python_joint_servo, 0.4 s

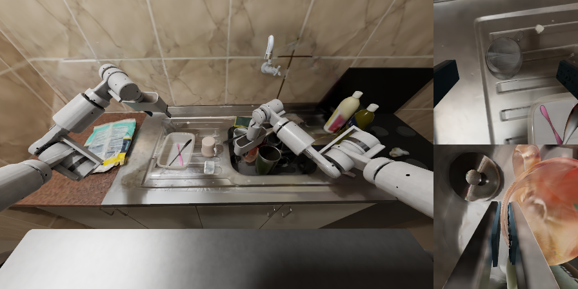R joints -30 94 47 -47 28 89 1, 555 -157 -33, 19 -1 -98, 51 -85 11, 6. L joints -149 -81 138 -77 -30 88 -37, 671 296 153, 50 -9 -86, -14 -99 2, 94. Torso joints 237. Base. Head 0 49. Camera 61 1 614, 66 0 -75, 0 -100 0
right.servo_j([-0.522, 1.637, 0.822, -0.824, 0.497, 1.558, 0.023])
right.gripper.move(0.006)
left.servo_j([-2.605, -1.418, 2.413, -1.350, -0.531, 1.539, -0.642])
left.gripper.move(0.094)
torso.move(0.237)
base.move(0.000, 0.000, 0.000)
head.move(0.000, 0.848)

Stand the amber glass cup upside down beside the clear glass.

right.servo_j([-0.429, 1.644, 0.847, -0.879, 0.528, 1.698, 0.042])
right.gripper.move(0.001)
left.servo_j([-2.575, -1.411, 2.292, -1.443, -0.610, 1.559, -0.672])
